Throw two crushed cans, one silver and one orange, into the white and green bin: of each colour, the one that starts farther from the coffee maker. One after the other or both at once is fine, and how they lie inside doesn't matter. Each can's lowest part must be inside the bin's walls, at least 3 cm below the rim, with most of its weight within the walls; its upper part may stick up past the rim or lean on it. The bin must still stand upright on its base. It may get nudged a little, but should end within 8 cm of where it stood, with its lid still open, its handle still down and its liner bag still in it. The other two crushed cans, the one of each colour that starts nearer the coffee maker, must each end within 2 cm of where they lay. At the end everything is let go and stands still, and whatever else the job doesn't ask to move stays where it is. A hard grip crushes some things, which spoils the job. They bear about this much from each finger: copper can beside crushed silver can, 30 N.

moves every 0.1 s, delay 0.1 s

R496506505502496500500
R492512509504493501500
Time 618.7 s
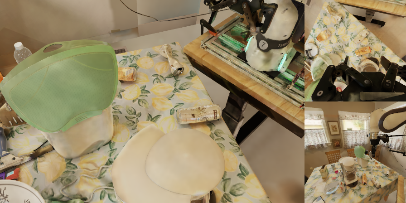C551 R547602383488599511583516446088e629525468

R484523518508485502500
R477531524511480502500
R471540530514474503500
R468545533515471503500
R466547535516469503500
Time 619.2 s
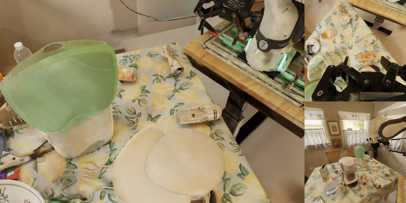C551 R542610389485597519590522462088e628524467

R466547535516468503500
R466547536516468503500
R466546536516468503500
R466546537516468503500
R466546537517468502500
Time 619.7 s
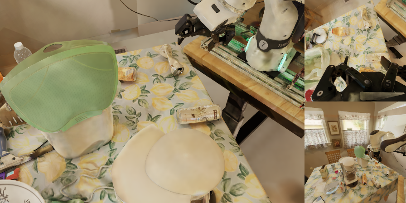C551 R531628402471591531596529504088e623523465

R467546537517468502500
R467547536517468502500
R468547535516468501500
R468548534516468500500
R469548534515468499500
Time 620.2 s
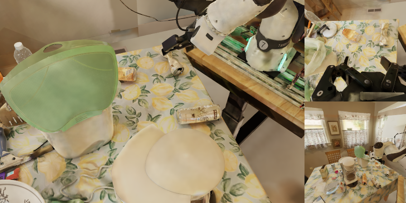C551 R517646417452580536582526551088e616522458

R470549533515469499500
R472550531514469499500
R473551529514470498500
R473552527514470497500
R471551526513470497500
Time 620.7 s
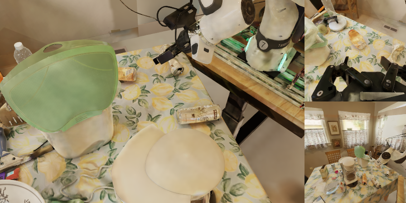C551 R508661429438573530556513582088e603522451

R471549523512472496500
R473548522511473496500
R477542518510477496500
R480537515508480496500
R483527511506486497500
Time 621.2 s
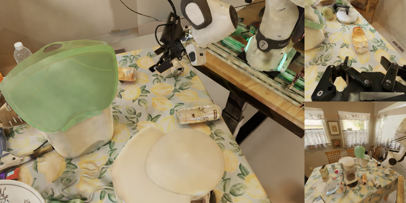C551 R500678440430570517519495598088e582528445

R486520509504489498500
R489511506502494499500
R492506504501497500500
R493502503
R494499502
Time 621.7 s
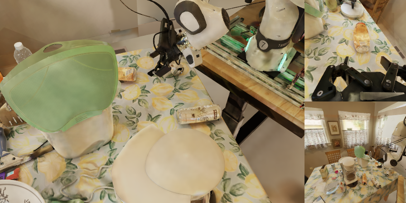C551 R497685442431571513507489599088e574532443

R494499502
R495498502
R496499503
R497500503
R499500502
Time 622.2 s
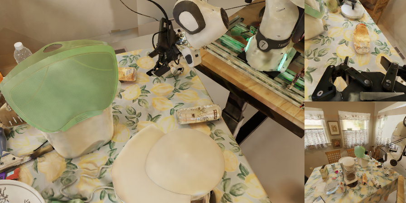C551 R496684442430570513507489599088e574532443

hold
hold
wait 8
R492508502
R485516505
R472529508
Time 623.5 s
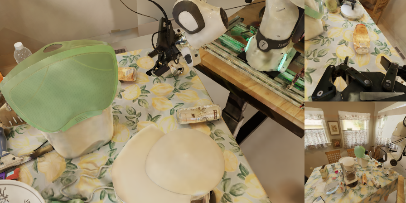C551 R495685442430570513507489599088e572533443

R463540510500501500500
R460545509
R461547507
R468540504
R475531503e469528504
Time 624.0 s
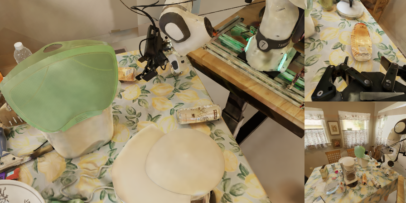C551 R485694445430570513508490599088e561541441

R483519501e481518506
R490509502
R494502502
R496499501
R498498500
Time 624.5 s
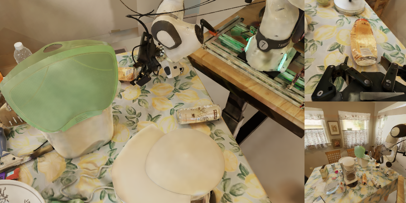C551 R479703446430571513509491599088e553548441

R498499500
hold
R499499502
hold
hold
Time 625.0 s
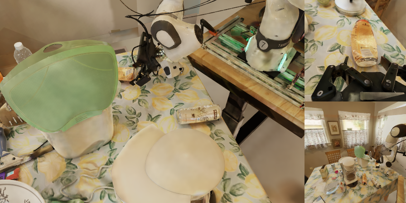C551 R478702446430570513508490599088e553548442

hold
hold
hold
R500499499500500500477
R500499500500500500477
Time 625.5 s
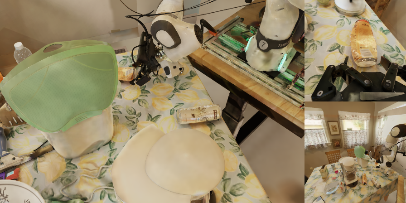C551 R478702446430570513508489599088e553548442

R500499500500500500479
R500499500500501500489
hold
hold
hold
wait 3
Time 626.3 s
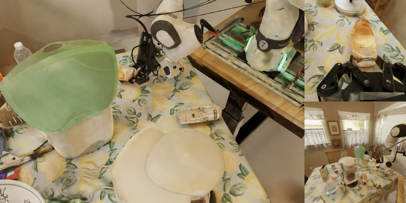C551 R478702446430570513508489599066e553548442

hold
R500494499
R500488499
R501480499
R502473499
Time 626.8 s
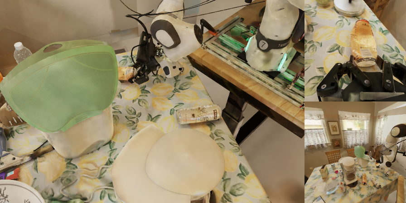C551 R478701446430570514509489599066e553548442

R504474499
R506477501e517482511
R508484502e513486510
R509490503
R509495504
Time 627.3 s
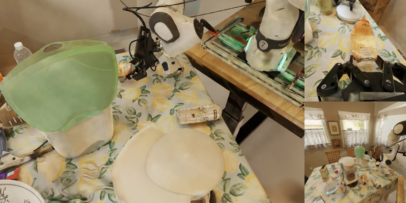C551 R476695445429569513508489599066e557544443

R509497503
R508497502
R507497501
R504496501
R502497500
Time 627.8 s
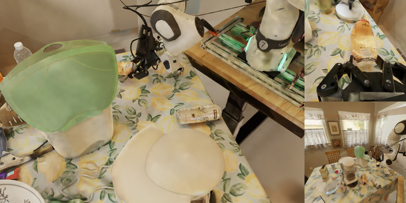C551 R478694446430570514508489599066e558543445

hold
hold
hold
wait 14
R499494498499504500500
R498486495498507501500
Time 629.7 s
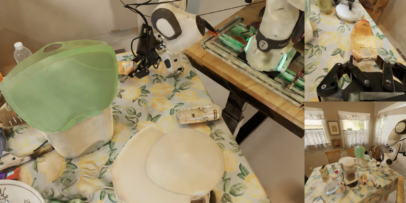C551 R479693446430570514509489599066e559542445

R497470489496514502500
R497454482495520503500
R497438476493525504500
R498428474493527505500
R500423474491528504500
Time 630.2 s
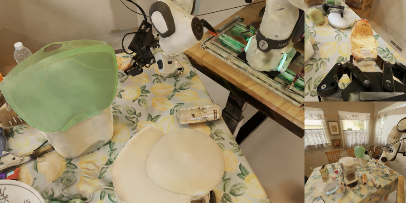C551 R477684442434570527533495594066e565538443

R503422476490528503500
R502423475487527501500
R501424474486526500500
R499428470483522497500
R495431466481518495500
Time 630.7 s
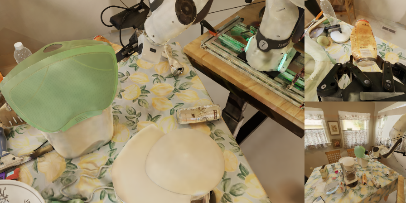C551 R474658429447576536565510575066e581528444

R490436463478513493500
R487441461476510491500
R486447459474506490500
R485452457473503489500
R484457456472501489500
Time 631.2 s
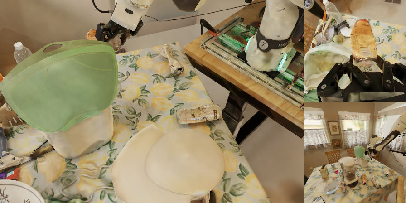C551 R469635414460590515578525558066e590525446

R483460456472500488500
R480466457472499487500
R476471457472498486500
R469480460471497486500
R464487463471497485500
